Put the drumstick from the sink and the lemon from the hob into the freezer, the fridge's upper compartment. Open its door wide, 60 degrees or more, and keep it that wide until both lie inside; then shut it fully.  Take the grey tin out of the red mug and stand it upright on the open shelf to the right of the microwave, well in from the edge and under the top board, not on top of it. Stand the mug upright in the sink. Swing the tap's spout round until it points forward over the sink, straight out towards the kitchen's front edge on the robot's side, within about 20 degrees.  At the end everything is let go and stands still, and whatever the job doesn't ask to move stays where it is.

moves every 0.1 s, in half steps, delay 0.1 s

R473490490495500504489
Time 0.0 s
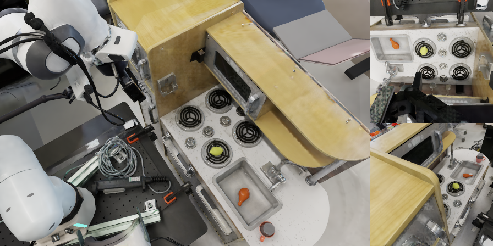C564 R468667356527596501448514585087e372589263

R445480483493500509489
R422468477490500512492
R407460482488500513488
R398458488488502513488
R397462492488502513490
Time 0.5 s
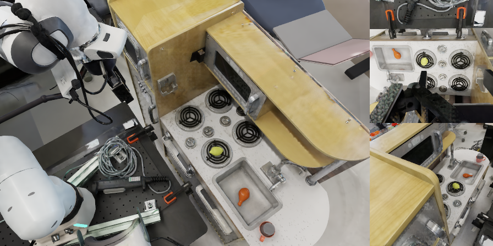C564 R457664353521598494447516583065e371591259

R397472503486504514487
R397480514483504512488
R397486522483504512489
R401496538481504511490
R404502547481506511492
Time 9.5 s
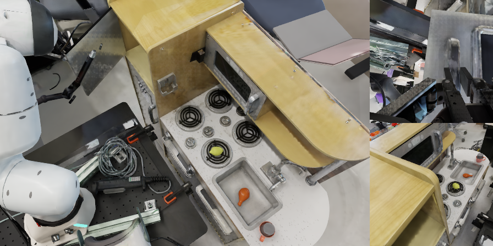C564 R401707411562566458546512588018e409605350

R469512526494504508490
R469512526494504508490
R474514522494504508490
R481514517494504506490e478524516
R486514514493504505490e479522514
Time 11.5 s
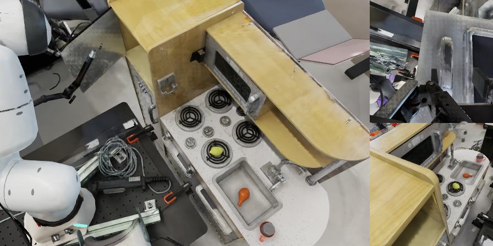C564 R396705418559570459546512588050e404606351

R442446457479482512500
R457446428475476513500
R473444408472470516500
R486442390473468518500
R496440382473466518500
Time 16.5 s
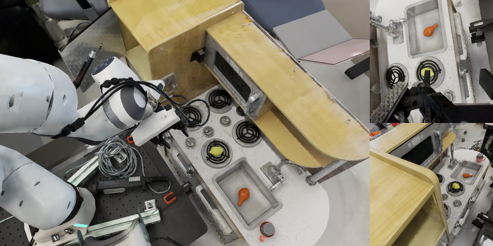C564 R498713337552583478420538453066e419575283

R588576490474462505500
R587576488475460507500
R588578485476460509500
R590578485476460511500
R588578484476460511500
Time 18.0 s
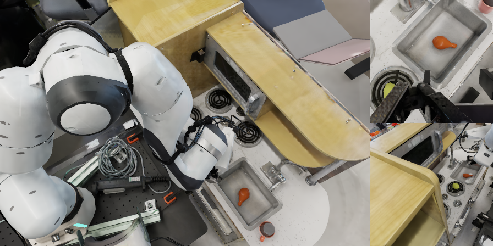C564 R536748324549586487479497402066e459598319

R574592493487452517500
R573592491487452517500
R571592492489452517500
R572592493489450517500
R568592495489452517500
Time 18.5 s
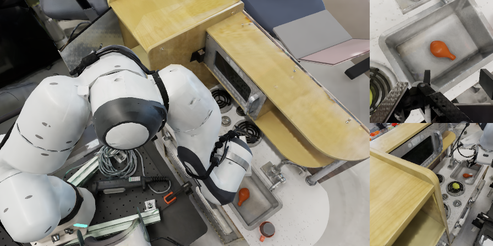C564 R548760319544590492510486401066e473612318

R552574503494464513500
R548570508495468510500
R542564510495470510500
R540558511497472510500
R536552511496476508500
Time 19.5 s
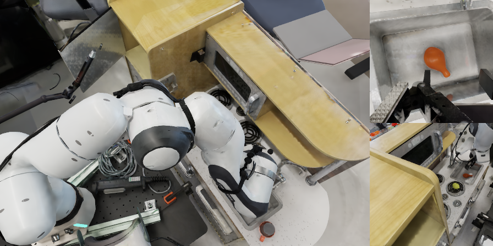C564 R560775314535593496544480412066e485634316

R519534506499488504500
R517532505499490503500
R513528508501492502500
R510524509
R506520511
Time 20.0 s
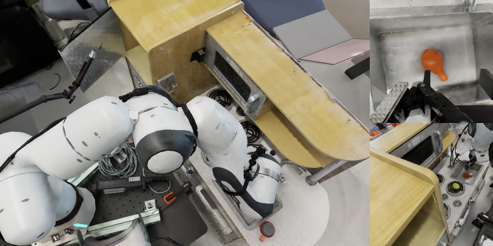C564 R562777314535594496548479415066e486638315

R505518509
R503516509
R503516509
R501512510
R501508508
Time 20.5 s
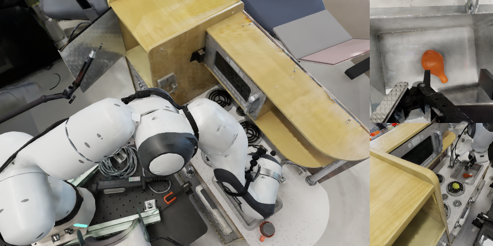C564 R563779314534594497549479415066e487640315

R499502504
hold
hold
hold
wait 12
R498508501
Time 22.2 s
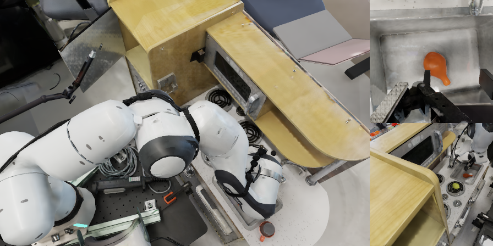C564 R563780315534594498549480415066e487642314

R498518501
R501538502
R503556503
R508576504
R515586505
R521574505
R524570508
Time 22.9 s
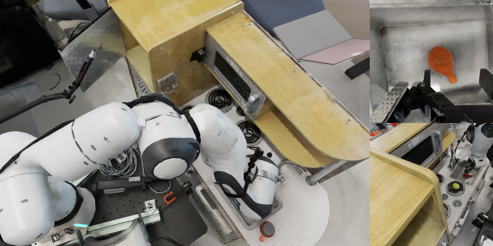C564 R561787315532595497550480416066e488646315

R526562508
R526558508
R525546506
R523544505
R523540505
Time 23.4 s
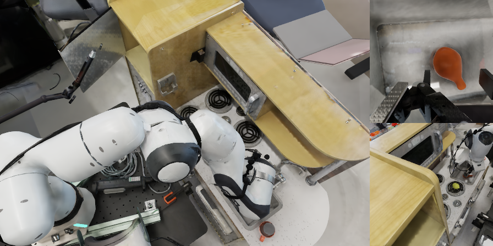C564 R561794316532595497550481416066e488654315

R523540505
R520540503
R520538501
R518538502
R517534500
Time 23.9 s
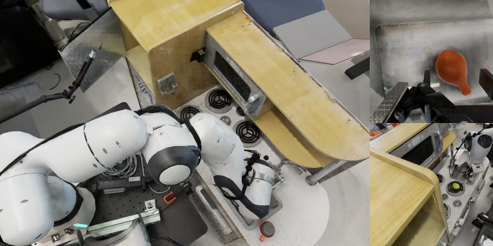C564 R562798317533594498550481415066e489657314

R517528500
R517524500
R516520498
R516518498
R515518499
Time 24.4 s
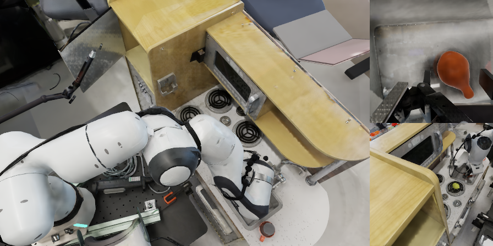C564 R562800317533594498549481415066e489660314

R510516499
R505514502
R501508504
hold
R499496503
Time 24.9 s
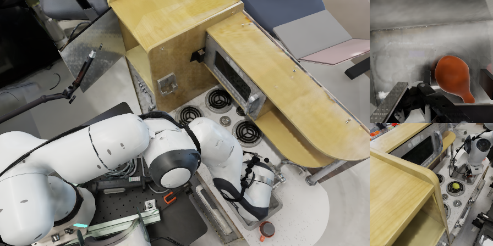C564 R564802316534594498548480415066e489663314

R498494501
R498494501
R497496499
R497496499
R497496499
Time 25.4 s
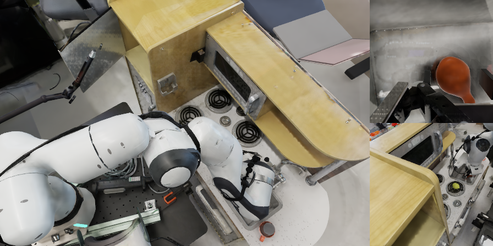C564 R564802317534594498549480415066e488664314

R497496499
R497496499
R497496499
R497496499
R497496499
R497496499
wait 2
R498500501500500500460
R498500501500500500460
R500502500500500500460
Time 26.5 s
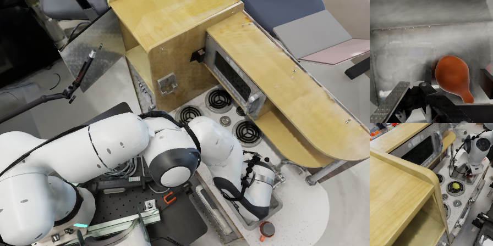C564 R564802316534594497549480415059e488663314

R501502502500500500460
R503502501500500500460
R500502500500500500460
R502502499500500500460
R502502499500500500460
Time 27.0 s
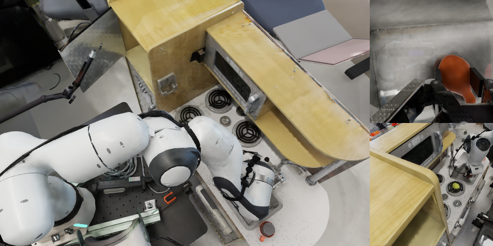C564 R564801317534594498549480415041e488662314

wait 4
R500494500
R500484500
R500460500
R500438500
R497414499
R495400498
R490422497
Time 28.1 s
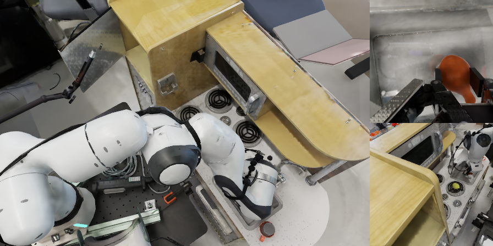C564 R565795317534594498549481415041e489658315

R488448496
R483474495
R483490493
R485496495
R490494495
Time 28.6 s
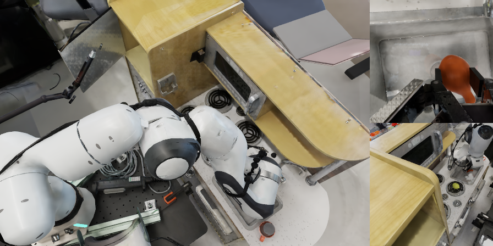C564 R565788317534594498548481414040e488650315

R495492498
R500490500
R503494503
R503498503
R503502503
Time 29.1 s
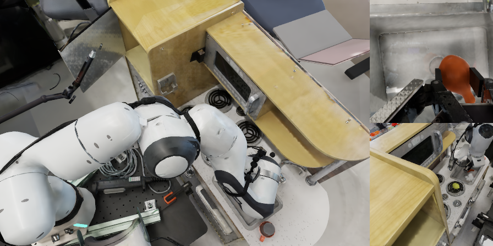C564 R564786316533594497550480416040e488649316

R503504501
R503504501
R502504499
hold
hold
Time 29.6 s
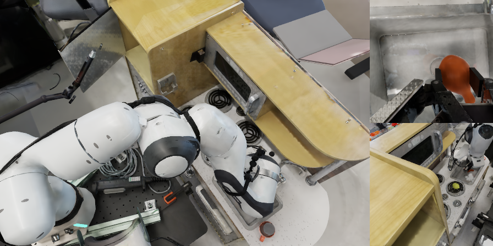C564 R564786317534594497549480415040e488648316

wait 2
R473478525503490501490
R446454551503478503490
R422432573506468504490
R410412581508464504490
R412410570507466502490
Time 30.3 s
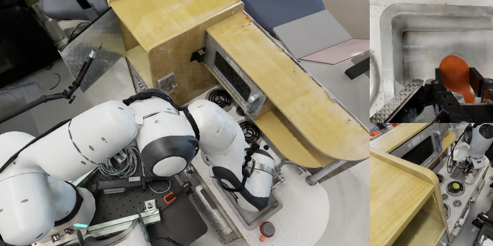C564 R557783325532595503557483420040e487641315

R417418553504470501490
R419428540504472499490
R421436535504474499490
R420440533504474499490
R422440532504474499490
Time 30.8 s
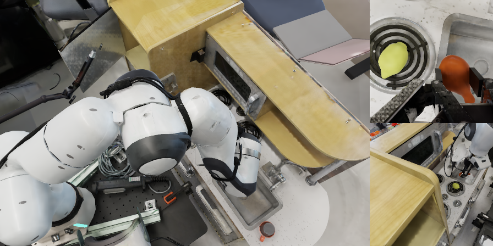C564 R543770339530594513572487431040e482623312

R426440531504474499490
R427442533504474499490
R427442533503476497490
R428446530503476497490
R426446531503476497490e469440460
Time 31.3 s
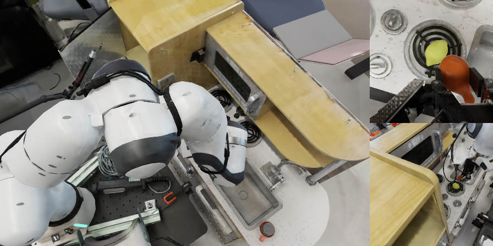C564 R530761349528594522582489444040e477612308

R428448530503476497490e468444458
R429450527503478497490
R430450523503480497490
R429450527505480496490
R429450532505480496490
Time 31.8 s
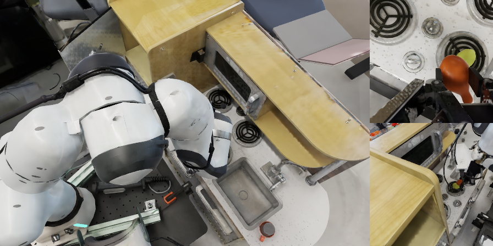C564 R516752358525592530590489459038e472604303

R429452532504478494463
R428454530502478495463
R430454529502478495463
R428456530502478495490e469466473
R429458532504476494490e472470470
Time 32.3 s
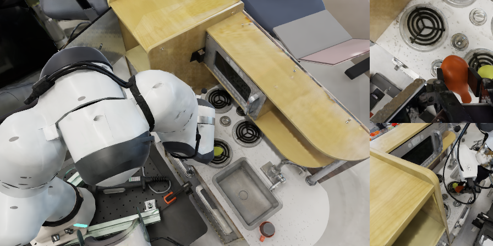C564 R501742369521590538596488475036e466597300

R433462526503480497490
R432468524503482497490
R431470527502482495490
R432472529504482494490
R429476527504480494490e487486477
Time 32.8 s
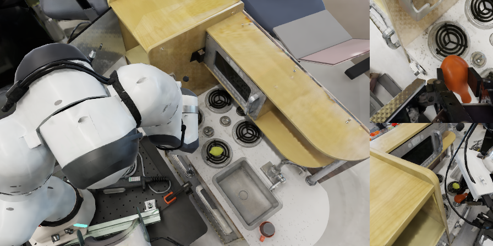C564 R486736377518588544598485490036e462593297

R427480526505480496490e493492475
R426486524505482496490
R425496527503484497490
R422502532503484497490
R422506536506484498490e521516494
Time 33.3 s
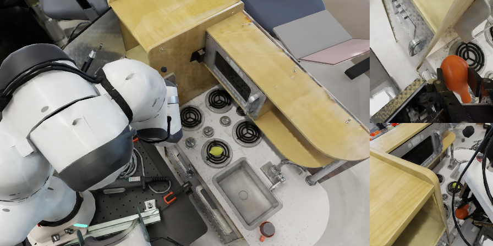C564 R472733383515586549598481502036e460591296

R424514544506482498490e535528498
R426522550506484498490
R432528558508484499490
R433532568508484499490
R433532575508484499490
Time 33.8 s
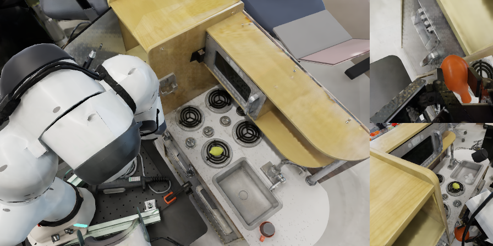C564 R458735391514583554596475514036e462593298

R444524586511482496490e567568527
R457512598514482493490e563570526
R469506603516482492490
R495500604517490490490
R515496603517496488490
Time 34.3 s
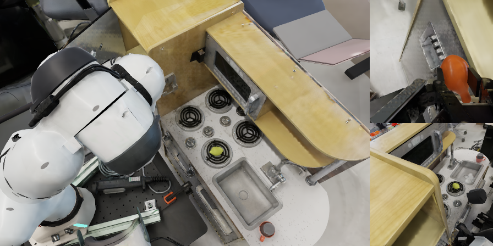C564 R449736407514576564590464523036e469601303

R527492601518500485490
R544494593518508485490e543560521
R556500584517516488490e545562518
R564510573516522492490
R568520567515524495490
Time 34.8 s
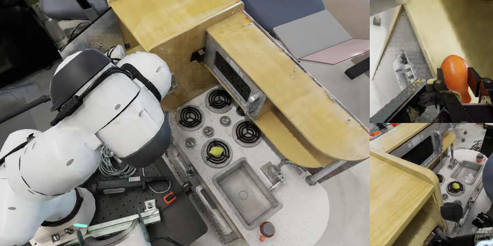C564 R458731423528564572585449512036e474607307

R547524547509518501490
R543530542508518504490
R541532536508520504490
R539532531506518504490
R533536526506518504490
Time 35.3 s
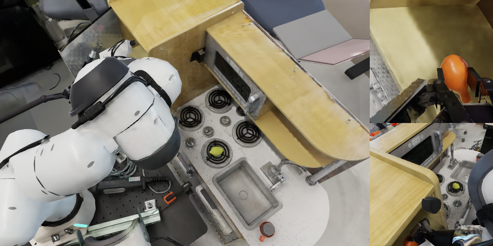C564 R467730431538556573584445498035e477613308

R531536523504516505490
R531538521503516503490e502526535
R528538518501514504490e500522536
R523536517501512504490
R517534513499510504490
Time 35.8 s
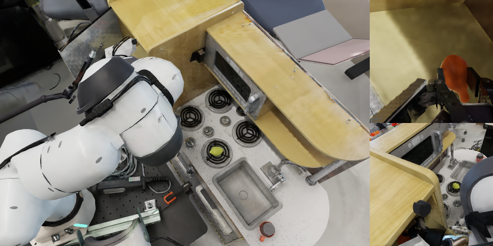C564 R471730434544552573582444490034e478615311

R519536510500510506490
R520540508500510506490
R522544507500510506490e497518533
R517544505499508504490e496516531
R510540505498506505490
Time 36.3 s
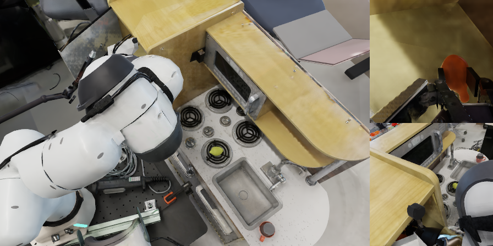C564 R473730436547550572582444486033e478616313

R508536504498504505490
R509532501498504505490
R510532499498504505490
R509534497496504506490
R506530500497504503490
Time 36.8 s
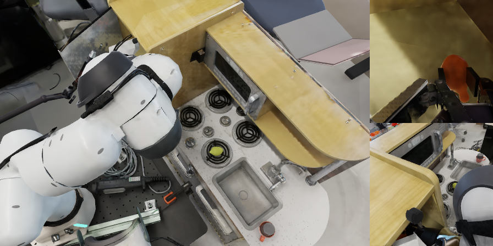C564 R474732436548550572582445484033e478616315

R501522502
R497512503
R497510499
R499508496
R498508494
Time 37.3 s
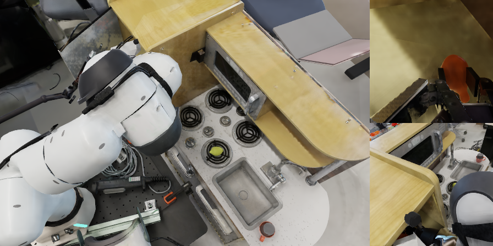C564 R475734437548551571582445484033e477617316

R498508494
R497506497497500503520
R497502497497500503520
R497502497497500503520
R497498497499500503514
R486492490494494502505e485474499
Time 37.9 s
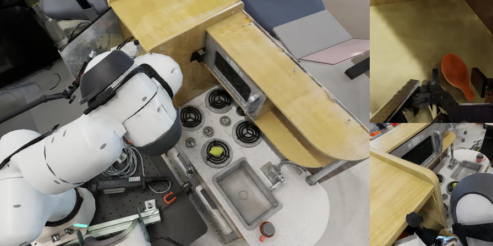C564 R474735437548552571583446484050e478618316

R476488481492488503500e479462495
R459486468489482506500
R448484457486476507500
R435488443483476512500
R429492432480476516500
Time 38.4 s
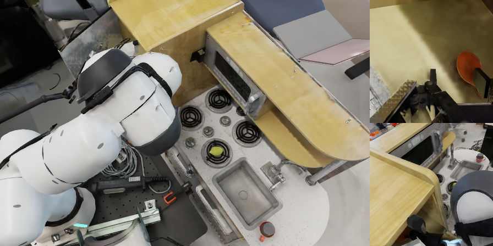C564 R466737434536559572588452495052e477616316

R427494422480480520500
R425498414480482522500
R427500414481482524500
R433502403481488524500
R447496400482492526500
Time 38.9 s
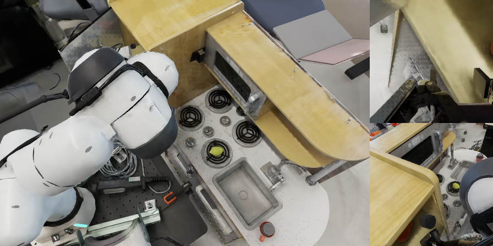C564 R453740424519570569594467507052e475612312

R456490401483496525500
R478484395483502523500
R495482391483510523500
R506480392484514521500e487458422
R526480395485518518500e483456421
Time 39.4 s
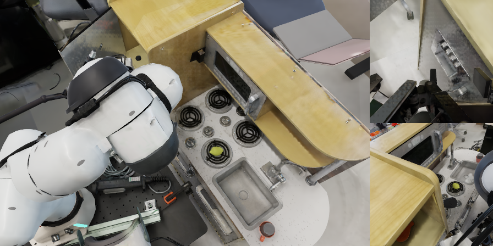C564 R446743408505580560599488508052e477610305

R538478397486522515500
R556478406488524513500
R566478413487526511500
R571480419488526508500
R576484428488526508500
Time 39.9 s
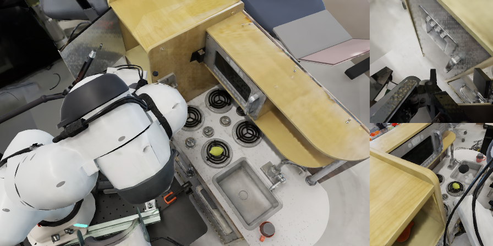C564 R455742394504584554600501491052e476606294

R580486433488526508500
R585488440488528508500
R592488448489530506500
R594488454491530503500
R591490459491530503500
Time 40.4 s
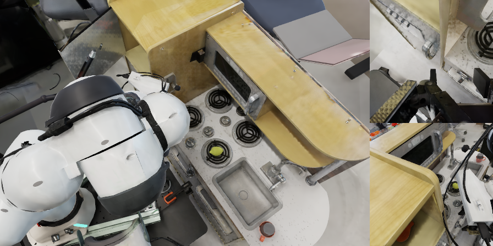C564 R471743384508588547595508469052e473603290

R587492463490530501505
R586494467490530501505
R585496470489532500507
R587498471489534498500
R587500471490536495500
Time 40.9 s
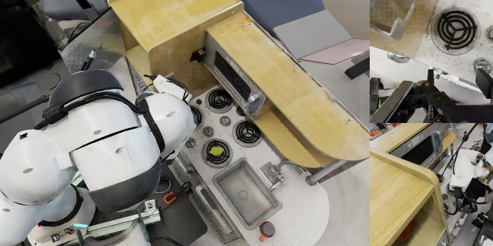C564 R489746377515591538583509445059e472601292

R589502470489538493500
R590506466487544492500e487490517
R589510464486548490500e492492518
R585512465487548488500
R582512467489548487500
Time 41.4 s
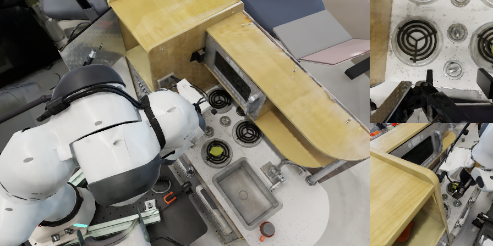C564 R506749371526593526564503423060e472601294

R579516465493550486500
R576522464493550487500
R573528461497550486500
R571530462497546484500
R552522473498532488500
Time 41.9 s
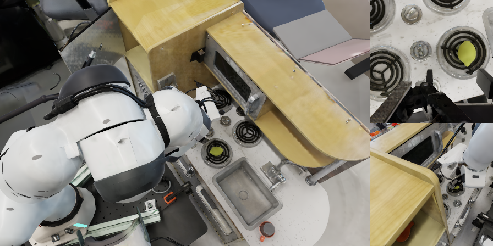C564 R520753364540591510534495406060e474604296

R548518479500526487500
R544514480501524485500
R544512480501522485500
R538508482500518487500
R533506486500514487500
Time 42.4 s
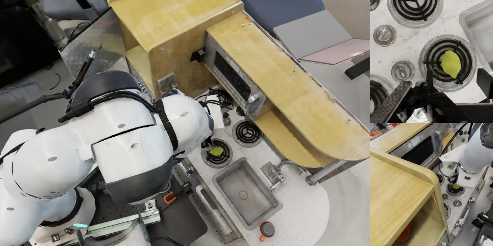C564 R529758358546589500512494401060e477608296

R528502490500510487500
R524502491500508489500
R523500492500508489500
R524500491499508490500
R524498491499506490500
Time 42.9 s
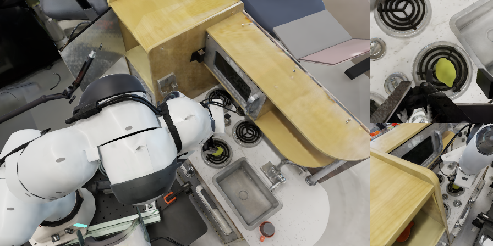C564 R532760356549587497504494400060e478610296

R520496495499504492500
R516494497499500492500
R513492500500498494500
R511492500498496494500
R509490501498496494500
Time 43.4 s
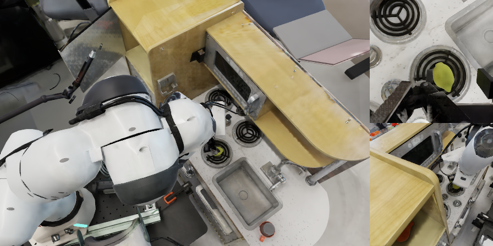C564 R534761355551586495500495400060e479611296

R507490502498496494500
R507490502498496494500
R504492501
R503492501
R501494502
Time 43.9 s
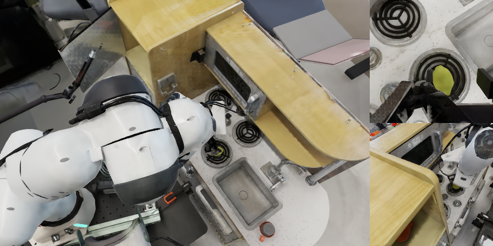C564 R535760355553585495502494400060e479611297

R498494501
R498494501
R498494501
R497496499
R499496496
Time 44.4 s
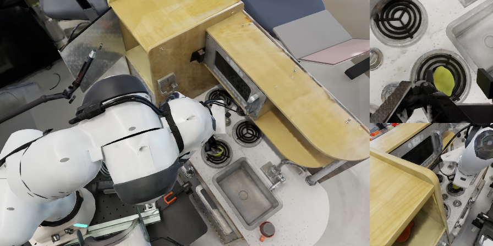C564 R535760356553585496502494400060e479611297

R499498496
R496498495
R496500495
R496500495
R496500495
R497500497
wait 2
